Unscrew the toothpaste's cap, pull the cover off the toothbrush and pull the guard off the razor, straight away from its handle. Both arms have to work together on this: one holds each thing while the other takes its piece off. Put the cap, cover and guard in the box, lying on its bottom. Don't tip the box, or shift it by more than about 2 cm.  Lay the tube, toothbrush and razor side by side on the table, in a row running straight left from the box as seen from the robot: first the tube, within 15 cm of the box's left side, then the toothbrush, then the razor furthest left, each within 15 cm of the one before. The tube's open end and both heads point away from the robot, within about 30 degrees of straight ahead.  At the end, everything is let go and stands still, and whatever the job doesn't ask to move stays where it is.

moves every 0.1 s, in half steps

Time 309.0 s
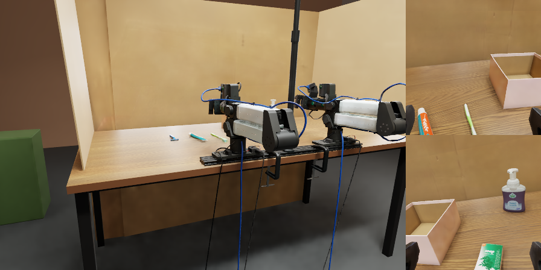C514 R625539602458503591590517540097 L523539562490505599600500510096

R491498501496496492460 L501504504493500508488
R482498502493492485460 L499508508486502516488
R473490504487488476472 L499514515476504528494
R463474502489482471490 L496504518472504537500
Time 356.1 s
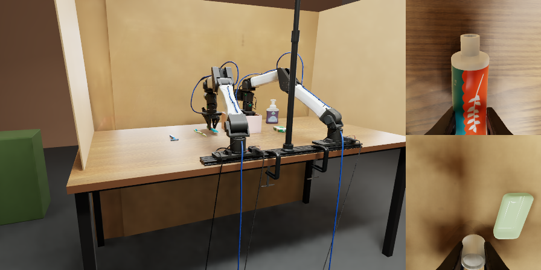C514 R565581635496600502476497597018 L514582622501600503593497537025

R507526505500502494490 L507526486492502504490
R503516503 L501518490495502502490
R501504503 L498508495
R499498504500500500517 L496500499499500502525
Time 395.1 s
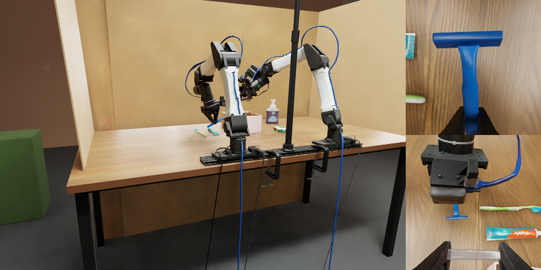C514 R543536601420554473465495594042 L516566580529596503544489411011

R505520542505506485500 L471504522492468506490
R506522557511508481500 L456496536492458510490
R508524568515510480500 L450490542492452512490
R509526571518510479500 L443492542492448512490
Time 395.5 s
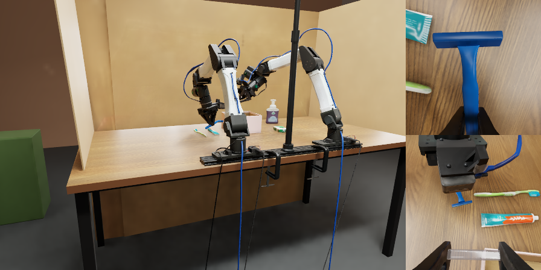C514 R544540607426562476468499595042 L512568584525597501560486421011

R511528572516510478500 L443494535490446511490
R511528572517510476500 L444494534492444512490
R511530572517510476500 L443492535492444512490
R513530572519510477500 L443492535492444512490
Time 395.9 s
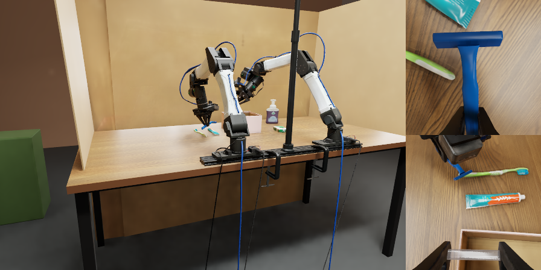C514 R544545616434572482472498596042 L505570589520598500578484440011

R513532572519510477500 L443492535494444513490
R515532573517510476500 L442494533493442514490
R516542569515510475500 L442492533493442514490
R515552567515510475500 L442492533493442514490
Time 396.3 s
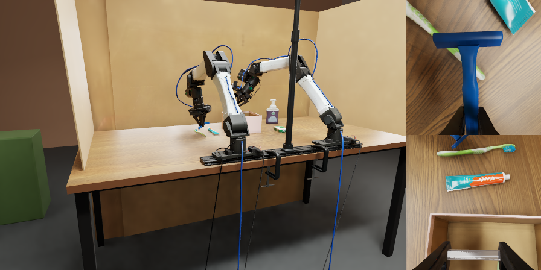C514 R545550625442581488476497597042 L499571594515599500592486464011

R515564554512508479500 L440494532495442513490
R515572541508506482500 L440494532495442513490
R515574529505504487500 L441494530495442513490
R511576523503502491500 L441494530497444514490
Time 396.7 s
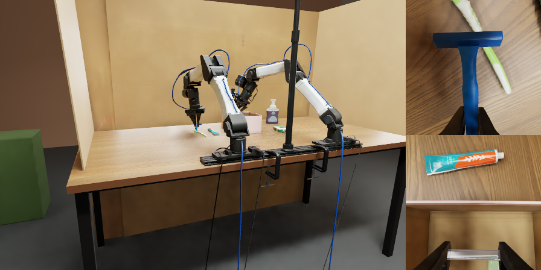C514 R545560630448585492478495597042 L492573599510600499599490490011

R515584512499502489500 L441494530497444516490
R517594506496502488500 L441492530499442516490
R518594502494502487500 L441508528499446515490
R516584501495502490500 L447520524500452513490
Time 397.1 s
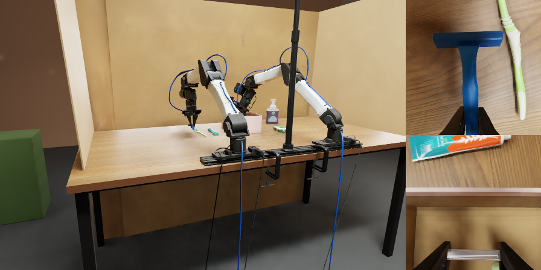C514 R545572631450586491478498597042 L486576604505600498599495516011

R516568503497502490500 L454524516499460510490
R516552501498500493500 L465522509501472509490
R514542503498500493500 L473514510503484510490
R514536503500500494500 L477510505504490508490
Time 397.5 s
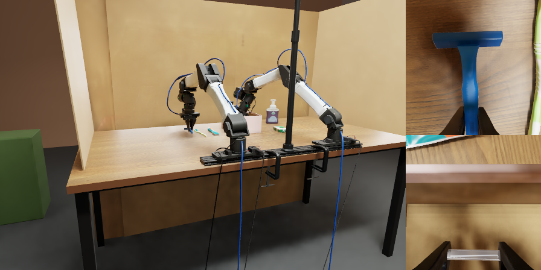C514 R546578631452587490478499597042 L483580606503600499596498528011

R514534503 L484514497499494504490
R514528503 L486518493
R515528501 L486518493
R515528501498500495500 L486522491
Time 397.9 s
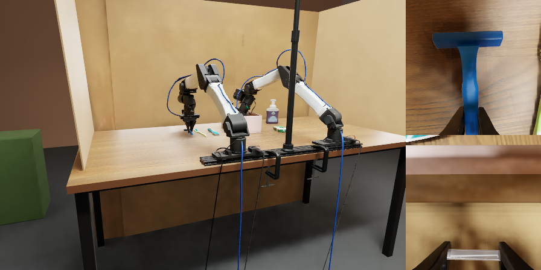C514 R546580631452587490478499597042 L483583606502600499596498529011

R514528503 L488522492
R512528502 L486516491
R512520502 L486510491
R511512504 L486506493
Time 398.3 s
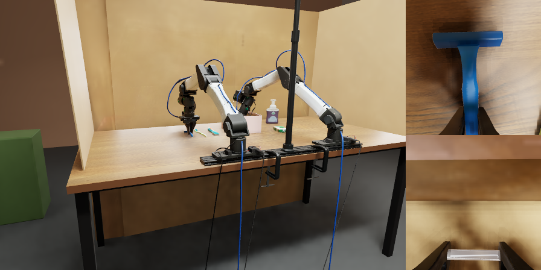C514 R546582631453588489478501597042 L483585606502600499596498529011

R511510504 L486504493
R511510504 L486504493
R511512504 L486504493
R509510503 L487504494
R508510503 L493504495
R506508502
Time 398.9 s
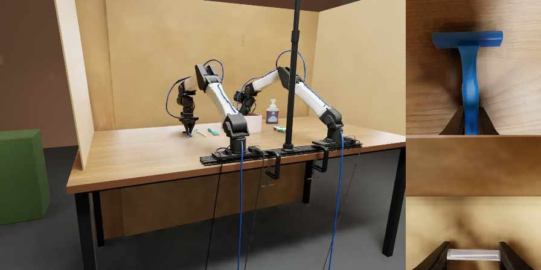C514 R547582631454588489478501597042 L481585605501600498595499530011

R504506499501500498514 L500500500499500502523
R502504501501500498512 L500500500500500500523
R500502500501502498506 L500500500500500500517
hold
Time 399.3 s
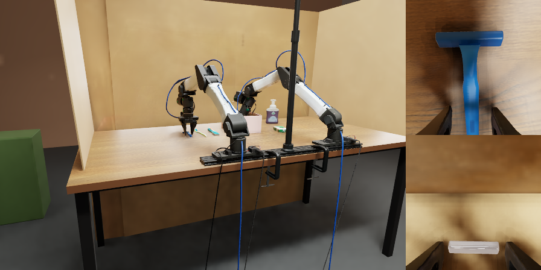C514 R547583631454588489478500597054 L481585605501600498595500530033

hold
hold
hold
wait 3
R499474497501500503500 L502472501
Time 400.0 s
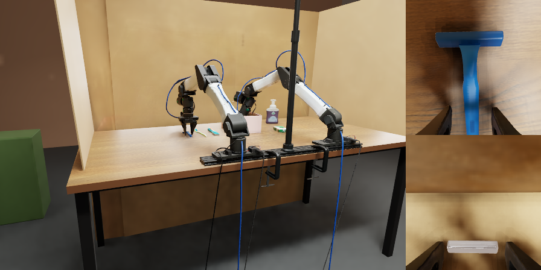C514 R547583631455588490478500598054 L481585605501600498595500530033

R499450497 L502446501
R498414499504498506500 L503408492
R494376504509498511500 L502378494511500506500
R484340516517498519500 L509362474513500506500
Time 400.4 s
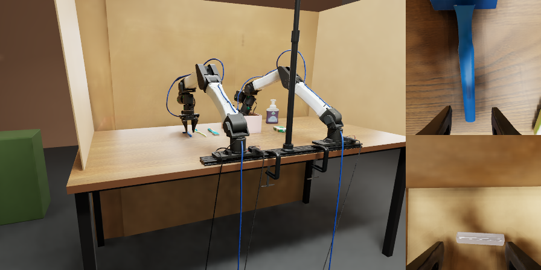C514 R549580629457589487478504598054 L483579600504600491595499530033

R481352517519498519500 L502374488518500508500
R482346515518498521500 L506372470516500508500
R489362509515498518500 L512396458509500505500
R491364507513498517500 L516404446
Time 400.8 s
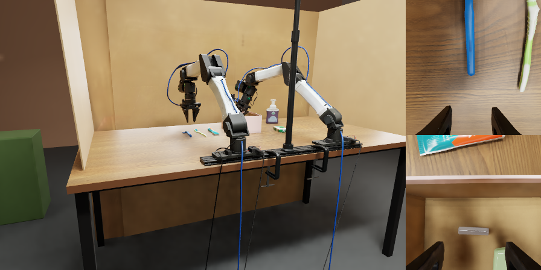C514 R548566631454588490478500598054 L485564595502600495595499531033

R491386507513498517500 L509422467509500505500
R491406507512498515500 L503442484509502505500
R494428504511498512500 L500460494508502503500
R495436502509498511500 L499468496506502502500
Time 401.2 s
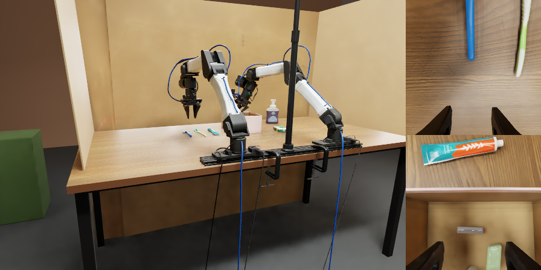C514 R548560631452588492478497598054 L486560592502600496595500531033

R495442502509498511500 L499468496506502502500
R495442502509498511500 L501468498506502502500
R495446502507498511500 L500470500508502503500
R497460501506500508500 L499472502508502503500
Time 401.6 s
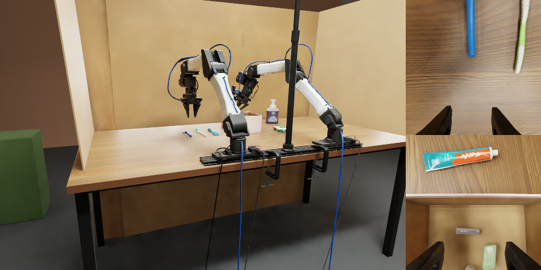C514 R547554631449586494478494597054 L486557592501600497595500531033

R499480502 L499482502506500502500
L499494502
R502508501
R502510501
